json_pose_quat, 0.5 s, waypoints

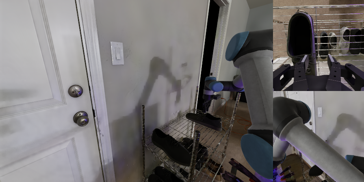R 502 -452 26, -1 2 -100, -2 100 2, 42. Camera 154 553 466, 79 -55 -26, -58 -81 -4
{"arm": {"position": [0.502, -0.452, 0.026], "rotation": [0.004, 0.009, -1.000, -0.009], "gripper": 0.042}}

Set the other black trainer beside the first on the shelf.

{"arm": {"position": [0.484, -0.476, 0.024], "rotation": [0.003, 0.003, -1.000, -0.017]}}
